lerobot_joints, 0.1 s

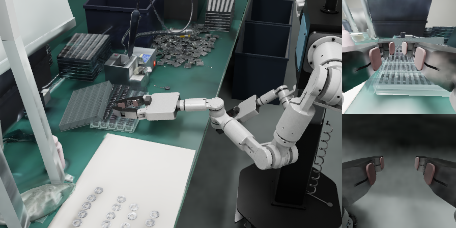R joints 77 -105 105 58 -59 8 -144, 410 -438 -418, 74 0 -67, 0 -100 0, 101. L joints -104 -92 143 -80 68 54 -83, 839 193 85, 99 3 -16, 2 -100 -3, 33. Torso joints 189. Base. Camera 302 1677 1165, 16 -80 -58, -98 -19 0
{"right_j1.pos": 77.4, "right_j2.pos": -104.8, "right_j3.pos": 105.3, "right_j4.pos": 57.5, "right_j5.pos": -59.0, "right_j6.pos": 7.6, "right_j7.pos": -143.7, "right_grip.pos": 100, "left_j1.pos": -104.1, "left_j2.pos": -92.3, "left_j3.pos": 142.8, "left_j4.pos": -79.7, "left_j5.pos": 68.3, "left_j6.pos": 54.0, "left_j7.pos": -83.0, "left_grip.pos": 32, "t1.pos": 189.3, "forward.pos": 0.0, "left.pos": 0.0, "turn_left.pos": 0.0}

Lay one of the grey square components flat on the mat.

{"right_j1.pos": 77.4, "right_j2.pos": -104.8, "right_j3.pos": 105.3, "right_j4.pos": 57.5, "right_j5.pos": -59.0, "right_j6.pos": 7.6, "right_j7.pos": -143.7, "right_grip.pos": 100, "left_j1.pos": -104.2, "left_j2.pos": -92.3, "left_j3.pos": 142.7, "left_j4.pos": -79.4, "left_j5.pos": 68.3, "left_j6.pos": 53.8, "left_j7.pos": -83.0, "left_grip.pos": 29, "t1.pos": 189.3, "forward.pos": 0.0, "left.pos": 0.0, "turn_left.pos": 0.0}
